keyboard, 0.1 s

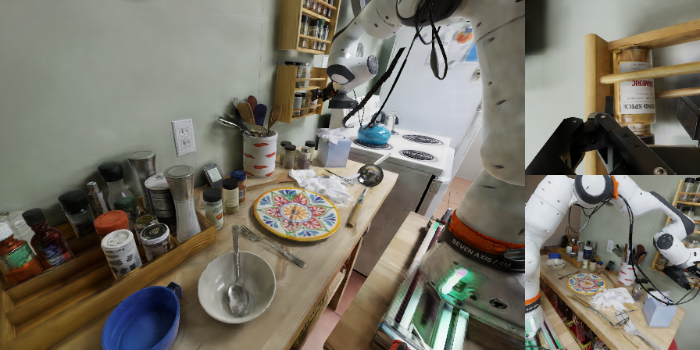R 293 129 1127, -31 46 83, -94 -4 -33, 62. Camera 408, 2 46 89, 100 -4 0

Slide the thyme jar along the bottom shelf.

> x1
